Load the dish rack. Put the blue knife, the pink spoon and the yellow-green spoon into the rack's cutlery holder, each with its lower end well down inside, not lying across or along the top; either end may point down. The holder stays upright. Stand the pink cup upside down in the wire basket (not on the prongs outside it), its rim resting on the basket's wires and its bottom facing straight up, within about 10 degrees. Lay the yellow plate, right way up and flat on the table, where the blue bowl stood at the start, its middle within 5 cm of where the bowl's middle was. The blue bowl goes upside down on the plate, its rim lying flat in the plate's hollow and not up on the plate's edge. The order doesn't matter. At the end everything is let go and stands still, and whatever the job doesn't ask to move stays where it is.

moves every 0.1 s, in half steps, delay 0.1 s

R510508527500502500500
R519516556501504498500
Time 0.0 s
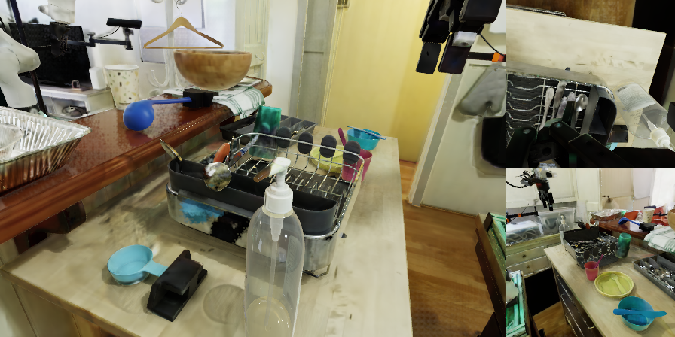C527 R554515339490599488474486405084e681446336

R528522581501506498500
R526518577
R531518581503506502500
R534518583506508502500
R538520591508510503500
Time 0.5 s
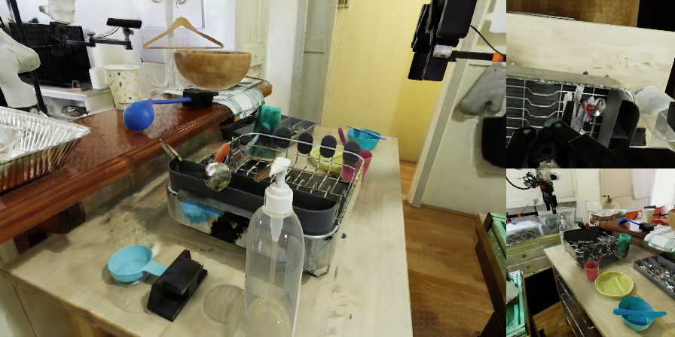C527 R557519351492599488469486406084e681446337

R534516576508508503500
R533516578507508505500
R534518580506508502500
R537522590506510502500
R532518576506508502500
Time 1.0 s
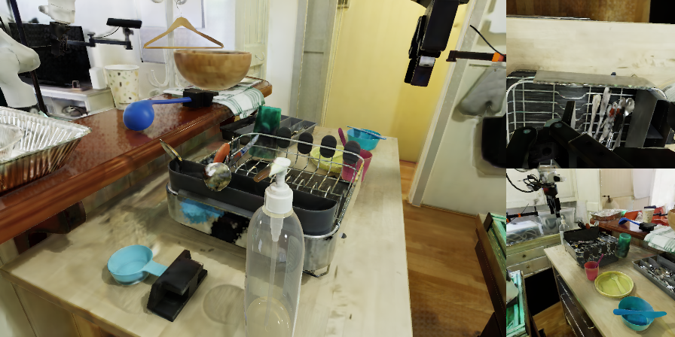C527 R563523365492599490462488408084e683447335

R532518579506508502494
R533518582508510503494
R534520590508510503495
R530518575506508502500
R532518576506508502461
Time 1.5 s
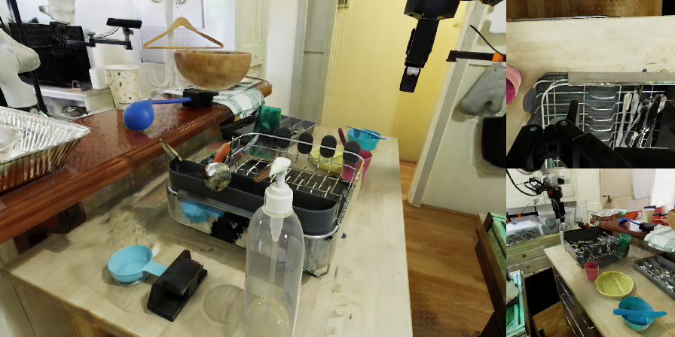C527 R568527379492599493455490411078e682447335

R531520581506510502461
R533524592506510502463
R528522579506508502473
R526524580506508499475
R527524583506510499484
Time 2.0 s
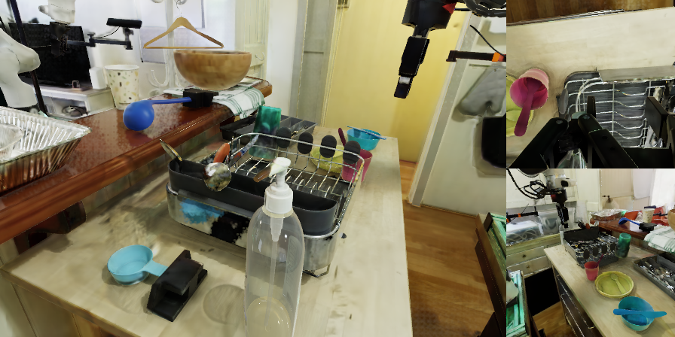C527 R573531392491599495449491414045e681447334

R530526592506510499493
R525522579506508499500
R527524583506508499500
R526524585506510499500
R529526594506510499500
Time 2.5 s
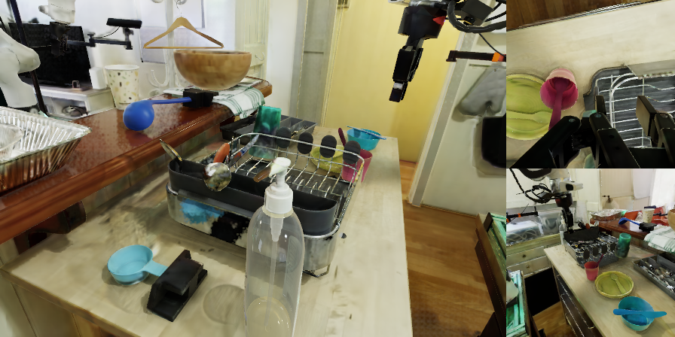C527 R578535406491600497443493418033e678445336

R525522582506508499500
R526522585506508499500
R525520589506508499500
R527520600507510497500
R522516587507508497500
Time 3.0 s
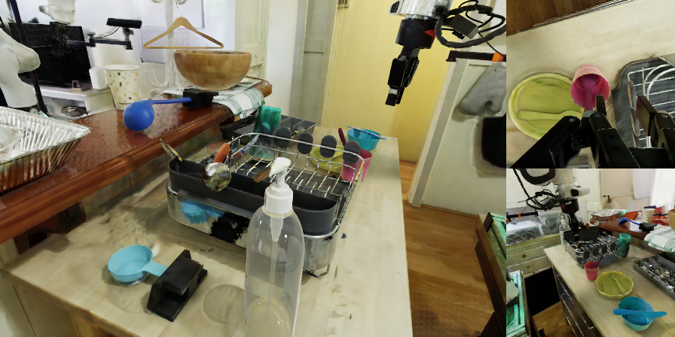C527 R583541419491600500437494423033e673444339

R522516589505508496500
R523518592504508498500
R527520603506510499500
R524518591506508499500
R526520592505508496500
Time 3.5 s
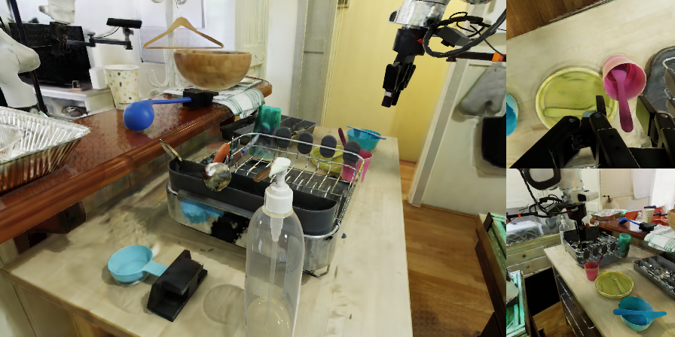C527 R588545433490600502431495428033e668443344

R524520593505510496500
R527522603507510497500
R522518589505508496500
R524520591504508498500
R524520593504510498500
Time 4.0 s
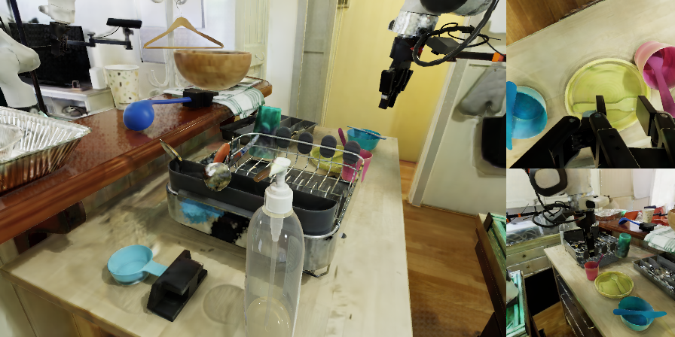C527 R593550447492600505426497433033e661442350

R526524602504510501500
R519520587504508501500
R520522590504510501500
R518524592504510501500
R523526599503512502500
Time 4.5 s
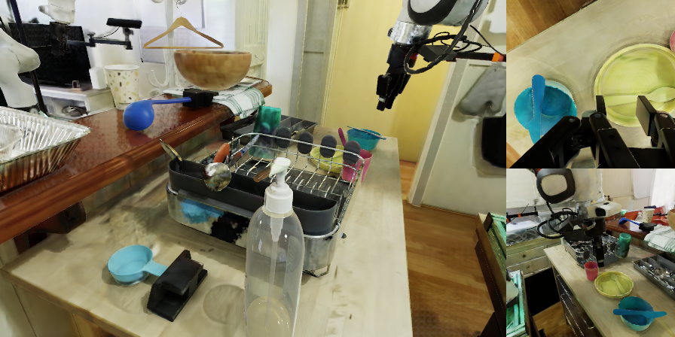C527 R598554460493599508421499438033e654443358

R519522587502508501500
R521526591503510500500
R520528596504510501500
R521530598504510501500
R519526587504508501500
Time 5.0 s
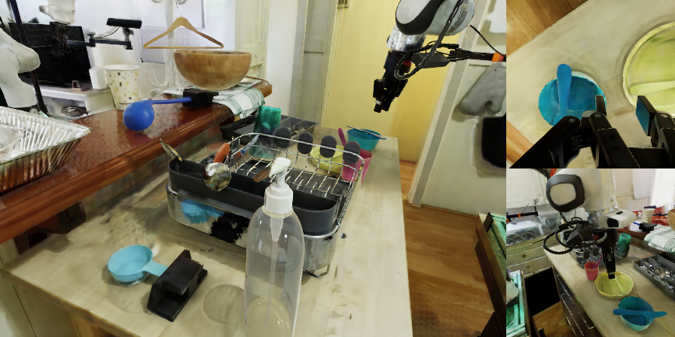C527 R603560474493599510417499445033e646445366

R516528580504508501500
R512524573503506502500
R510522566503506502500
R510518559
R507514552504504501500
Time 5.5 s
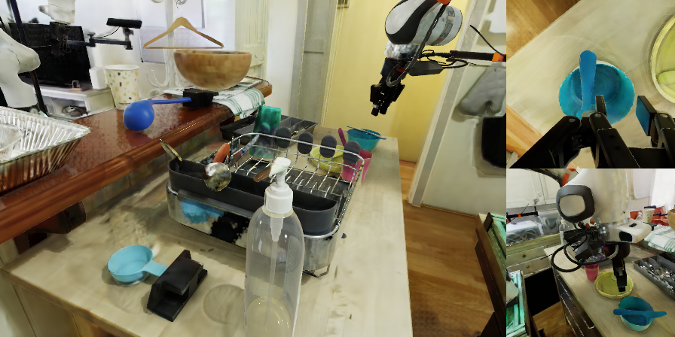C527 R606565484493599511414500450033e640448374

R505512545
R504508540
R503506537502502501500
R505506535
R505506535503502502500
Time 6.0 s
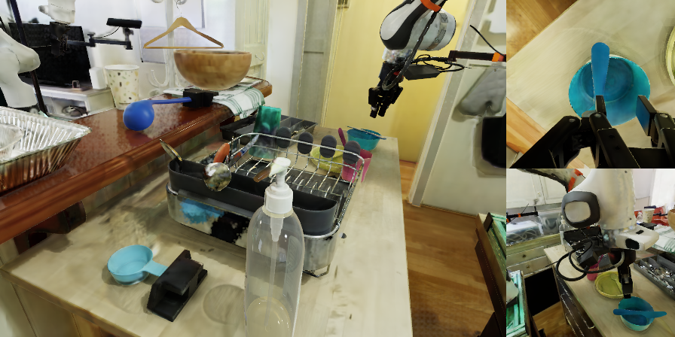C527 R608568489494599512412500452033e637450377

R502504531
R500500527
R499498522
R497494518
R497494518
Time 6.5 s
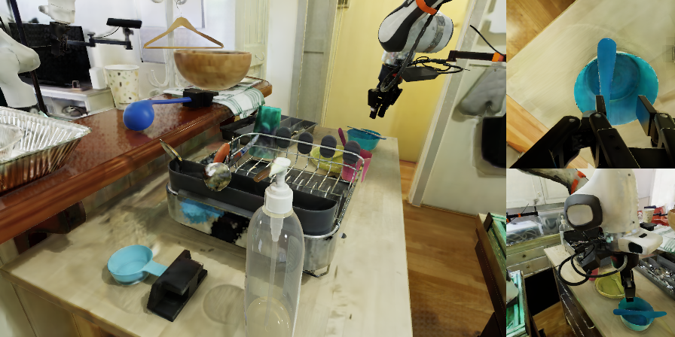C527 R608569491494599513412501453033e635452379

R497494518
R497496515
R499498509
R499500504
R497502500
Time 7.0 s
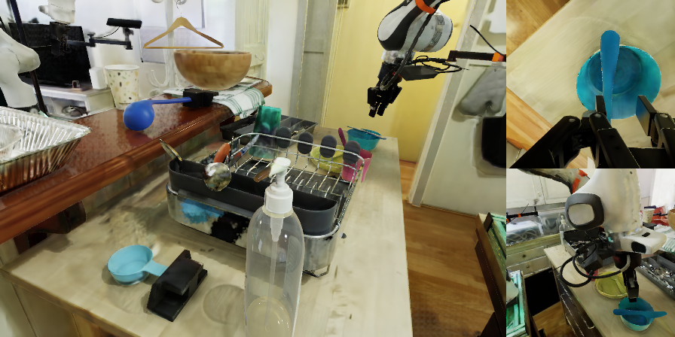C527 R608569493493599514412500452033e635452380

hold
hold
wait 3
R502528504
R503558507500498500500
R503566507
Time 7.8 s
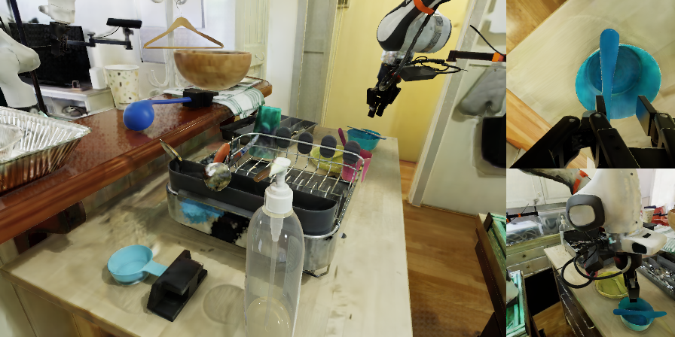C527 R608570494492599514412500452033e634453381

R504582508
R504586508498496499500
R501574508
R501560508
R500534507
